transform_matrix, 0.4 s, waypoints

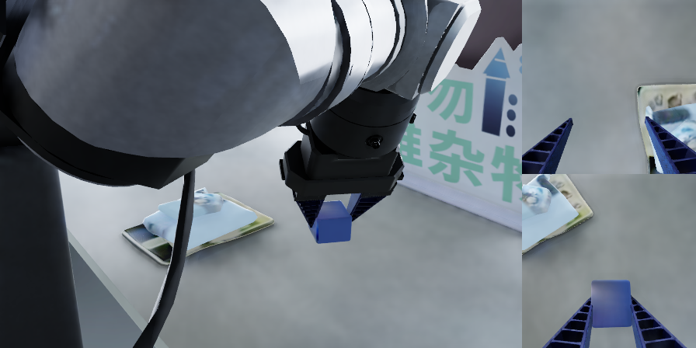R 268 -220 89, 25 51 -82, 89 -45 0, 40. L 265 133 84, 29 2 -96, 8 -100 0, 90. Camera -134 -647 378, 54 76 -37, 81 -58 0
right matrix: 0.372 0.893 0.254 0.268 0.732 -0.450 0.511 -0.220 0.571 -0.004 -0.821 0.089; gripper: 0.040
left matrix: 0.952 0.083 0.294 0.265 0.080 -0.997 0.022 0.133 0.294 0.003 -0.956 0.084; gripper: 0.090

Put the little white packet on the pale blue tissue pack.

right gripper: 0.033
left matrix: 0.903 0.367 0.224 0.317 0.355 -0.930 0.092 0.274 0.242 -0.004 -0.970 0.083; gripper: 0.091
